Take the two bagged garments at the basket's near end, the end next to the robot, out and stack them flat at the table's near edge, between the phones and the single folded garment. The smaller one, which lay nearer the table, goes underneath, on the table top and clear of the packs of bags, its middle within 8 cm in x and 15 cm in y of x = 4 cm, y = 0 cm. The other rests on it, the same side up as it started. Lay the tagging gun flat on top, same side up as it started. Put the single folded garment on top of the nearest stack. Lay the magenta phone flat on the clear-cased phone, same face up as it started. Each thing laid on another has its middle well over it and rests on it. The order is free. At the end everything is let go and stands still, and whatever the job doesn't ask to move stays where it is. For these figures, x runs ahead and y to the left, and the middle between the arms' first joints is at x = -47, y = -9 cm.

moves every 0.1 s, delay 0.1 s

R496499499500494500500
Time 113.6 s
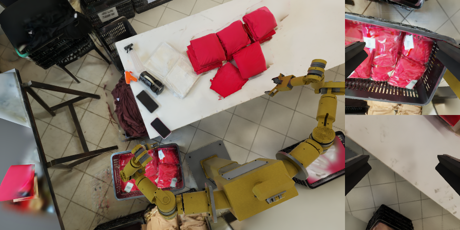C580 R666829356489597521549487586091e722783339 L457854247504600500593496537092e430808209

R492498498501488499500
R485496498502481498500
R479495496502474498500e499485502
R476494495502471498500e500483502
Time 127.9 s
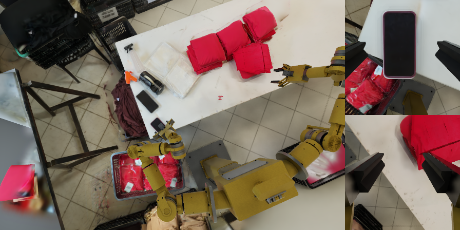C580 R653785358479593529519475595058e720743337 L481829284478594525572499569092e448775243

L494529499493500494500
L493533499493499494500
L495527498496500497500
L497521497498499499500
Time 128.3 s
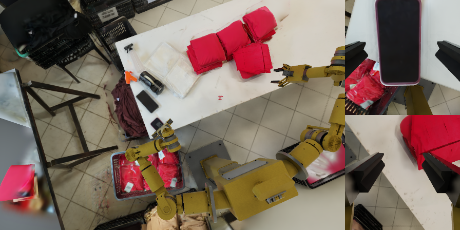C580 R653785358479593529519475595058e720743337 L479840284485597517573499569092e444782240

L499518498
L499516499
L499509499500500500495
L500503499500500500495
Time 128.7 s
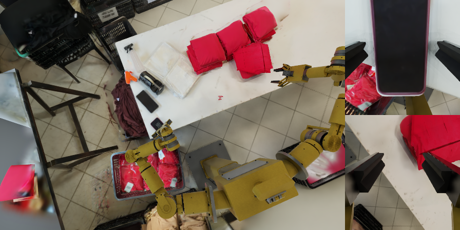C580 R653785358479593529519475595058e720743337 L479846284486598516572499569091e443785238

L500500500500500500490
L500500500500500500490
L500500500500500500490
L500500500500500500490
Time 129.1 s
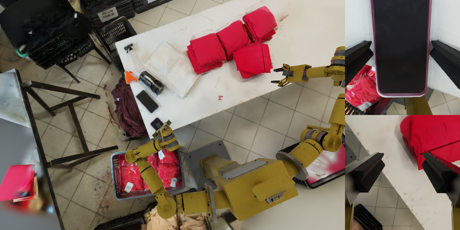C580 R653785358479593529519475595058e720743337 L479846284486598516572499569077e443786238

L500500500500500500490
L500500500500500500490
L500500500500500500495
L500500500500500500495
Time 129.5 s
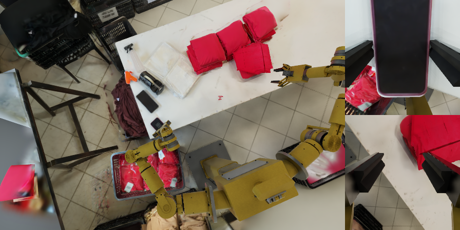C580 R653785358479593529519475595058e720743337 L479846284486598516572499569075e443785238

L500500500500500500495
L500500500500500500505
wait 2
L498489505
L495479510
L489472523
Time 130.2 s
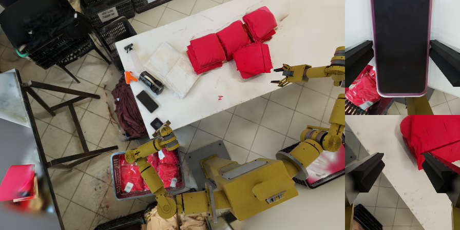C580 R653785358479593529519475595058e720743337 L477843285485598515572500569075e444783239

L484468533
L478480545
L474493554
L471499555
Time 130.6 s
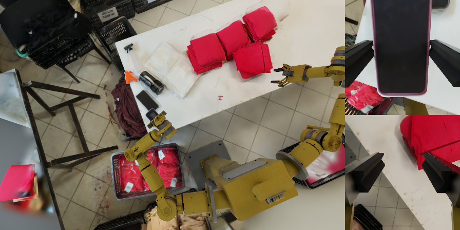C580 R653785358479593529519475595058e720743337 L468835303486598516573500568075e447774243

L471500555
L474501551
L477502547
L485509533
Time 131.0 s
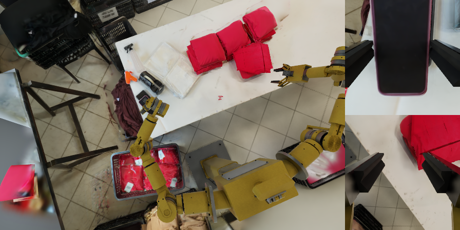C580 R653785358479593529519475595058e720743337 L456837326486598516573500568075e456768248

L492515520
L496516509
L500514502
L500508500
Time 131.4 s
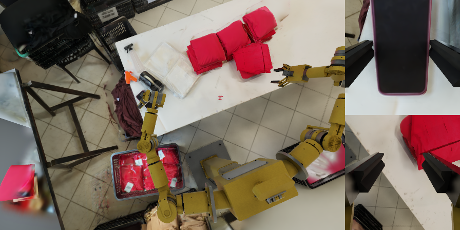C580 R653785358479593529519475595058e720743337 L453841332485598516572499569075e463766252

L500502499
hold
hold
hold
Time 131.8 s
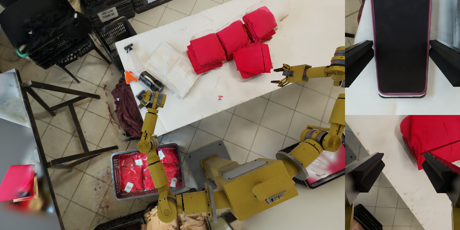C580 R653785358479593529519475595058e720743337 L454843331486598516572500569075e463767252

hold
L500500500500501500516
L500500500500501500516
L500500500499500500512
hold
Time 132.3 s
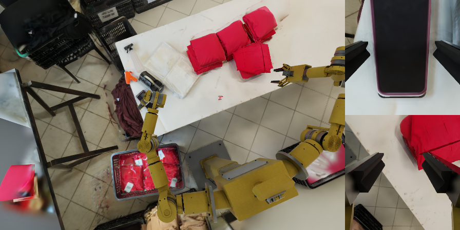C580 R653785358479593529519475595058e720743337 L453843331485598515572500569089e463767252

hold
hold
hold
L501487499
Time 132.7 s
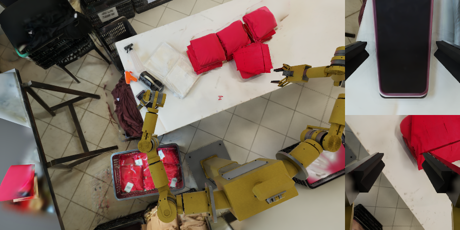C580 R653785358479593529519475595058e720743337 L453843331485598515573500569089e464766252

L502474497
L505467487501504497500
L507466477501507495500
L507480458501513489490
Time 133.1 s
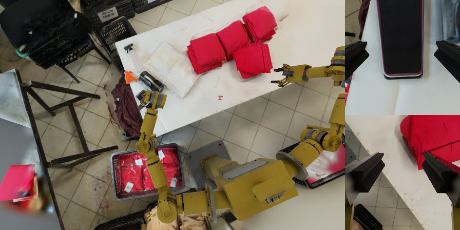C580 R653785358479593529519475595058e720743337 L456831325490598516577498564089e456765247

L512493442501519484490
L508499435500521483485
L510501434500521483492
L511502434500520484487
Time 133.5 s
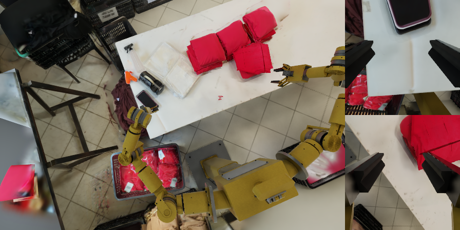C580 R653785358479593529519475595058e720743337 L464828299520597515590476536073e435772232

L511504434499520485491
L512514436498517488487
L513522438498515491492
L514534442497512495487
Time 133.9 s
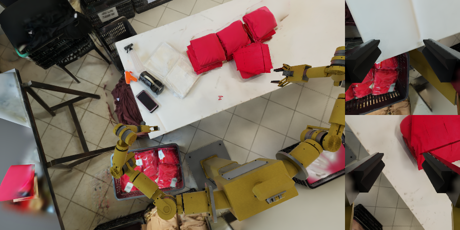C580 R653785358479593529519475595058e720743337 L471833272540591505591459510057e423784214

L513542447496508499492e492530465
L513547448496507502489e495528467
L514551450496507503493
L507556456497505506492
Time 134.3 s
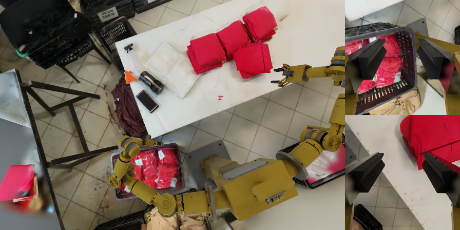C580 R653785358479593529519475595058e720743337 L477851251539592496592461501043e420794200

L502560461498503508500
L497564466498501510500
L492567472499499511500
L491567475500499512500
